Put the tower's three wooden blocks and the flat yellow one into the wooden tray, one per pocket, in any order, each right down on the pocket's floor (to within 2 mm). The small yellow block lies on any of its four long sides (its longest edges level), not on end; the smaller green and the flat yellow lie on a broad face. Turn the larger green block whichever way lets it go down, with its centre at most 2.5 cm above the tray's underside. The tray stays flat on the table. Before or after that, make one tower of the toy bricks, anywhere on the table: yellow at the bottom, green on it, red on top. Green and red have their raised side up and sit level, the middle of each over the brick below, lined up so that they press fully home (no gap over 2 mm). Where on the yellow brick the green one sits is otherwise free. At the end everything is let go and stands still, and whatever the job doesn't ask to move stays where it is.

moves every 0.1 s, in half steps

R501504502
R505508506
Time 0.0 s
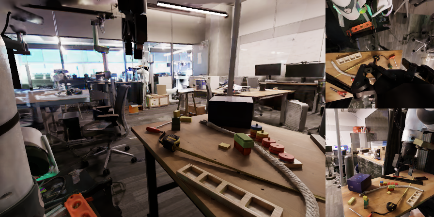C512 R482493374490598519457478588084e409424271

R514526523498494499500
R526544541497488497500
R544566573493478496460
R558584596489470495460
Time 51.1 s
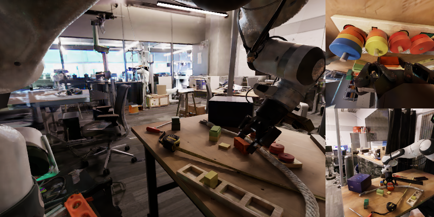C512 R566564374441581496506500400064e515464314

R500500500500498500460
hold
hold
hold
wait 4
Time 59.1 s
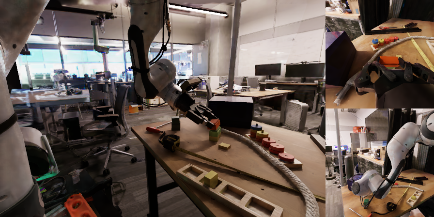C512 R553551400574550456447504415064e480437342

R503510503503496505490
R504510501503496503490
R504508499
R502506499
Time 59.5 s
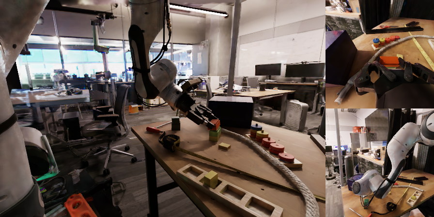C512 R554552400574552458448504414064e481437342

R499504496
R497502497
R497502497
R497502497
R496502499
R496502499
R497502497
R497502497
R497502497
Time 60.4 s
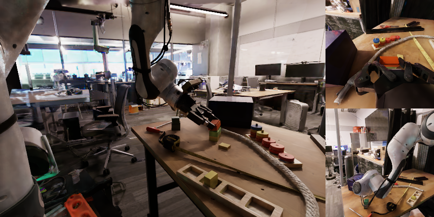C512 R554553400575552458449504414064e481437342

R496502499
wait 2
R501500498
R503498497
R506498495
R510498495
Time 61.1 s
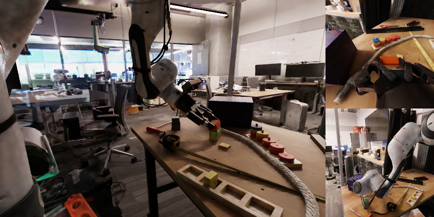C512 R554553400575552459449504414064e481437341

R511498497
R513500499
R512500503
R512498508
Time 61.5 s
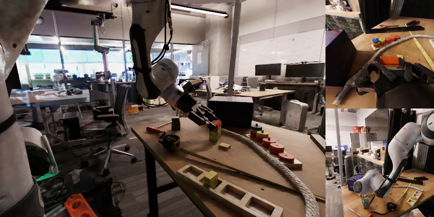C512 R555553399574553459449505414064e481437341

R514498510
R513498512
R513498512
R513498512
R513498512
R513498512
R513498512
R512500510
R510500507
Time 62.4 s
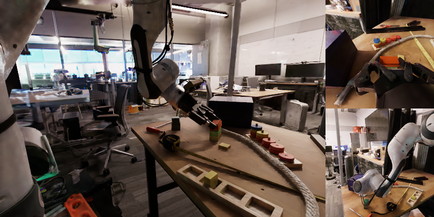C512 R556553400574553459449504414064e482438341

R507498504
R504498501
hold
R498496499
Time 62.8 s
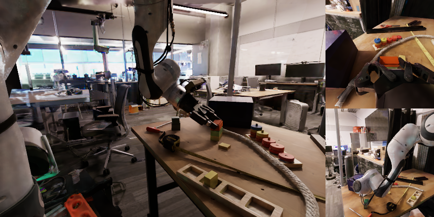C512 R557553401574553459449504414064e482438342

R497496497
R497496497
R497496497
R497496497
R497496497
R499496498
R499496498
R499498498
hold
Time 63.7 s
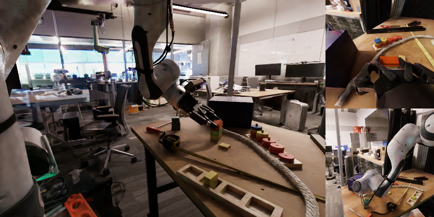C512 R557553401574552458449504414064e482438342

R500500500
R500502500
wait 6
R500500500
R500496500
R501496502
R503498503
R505498504
R505498504
R507498504
R507500506
R507500506
R507502506
R507502506
R507504506
R507504506
R507504506
R507504506
R507504506
R505504506
R503502505
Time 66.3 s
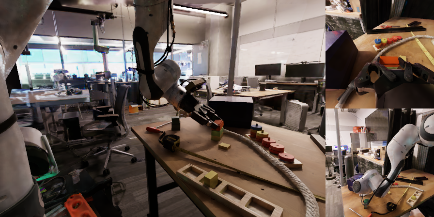C512 R558553401575552458449505414064e482439342

R501502504
hold
hold
R498502499499498504490
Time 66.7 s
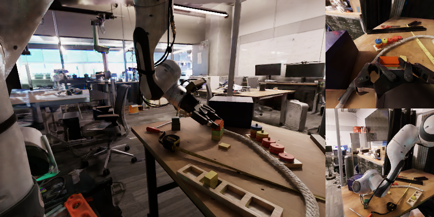C512 R558553402575552458449505414064e482439342

R498504499500498506490
R498506499499500510490
R498506499502500513490
R496508499504500516490
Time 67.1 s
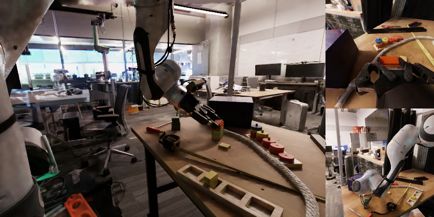C512 R558553402574553458450502414064e483439342

R495510496505502518490
R493514496505502520490
R491516495507502521490
R489516495505502518490
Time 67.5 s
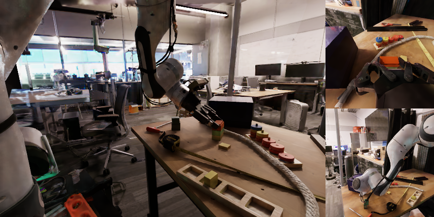C512 R559554402571556458450500413064e483439342

R489512495506502514490
R487510494505502512490
R488510492505502510490
R488510492505502510490
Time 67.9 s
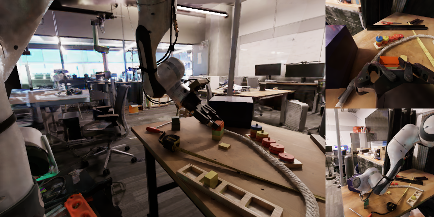C512 R559554402570558459450499414064e484439341

R490510493504502509490
R490508493502502507490
R487508494
R487508494
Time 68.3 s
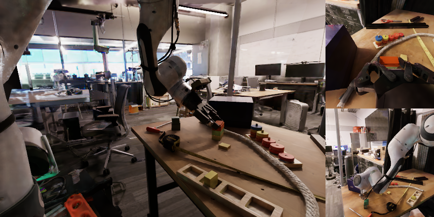C512 R559554402568561459449500414064e484439340

R489508495
R489508495
R490508493
R490508493
R493504496499500502520
R498500499499500502520
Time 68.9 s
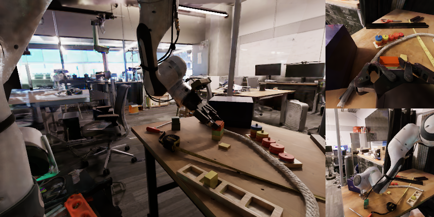C512 R558555402568561459449499414067e484439340

R498500499499500502520
R504492501499500498513
R510484503
R512482503
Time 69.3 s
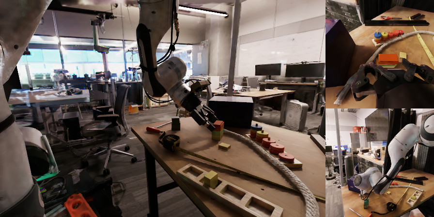C512 R557557402566563459449498414084e484439340

R513482504
R513482504
R513482504
R513482504
R512482501
R508486500
R506490500
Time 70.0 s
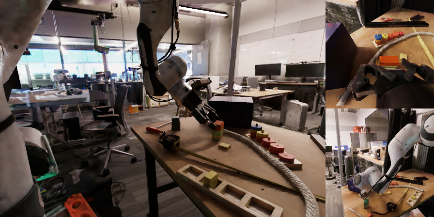C512 R558555402567562459448499414084e484439340

R502494501
hold
hold
hold
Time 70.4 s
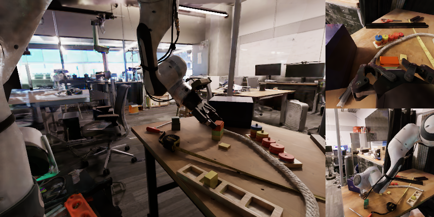C512 R559554402568561459449499414084e484438340

R498490499
R498480499
R496452501501502502500
R491426502
R475428507507514512472
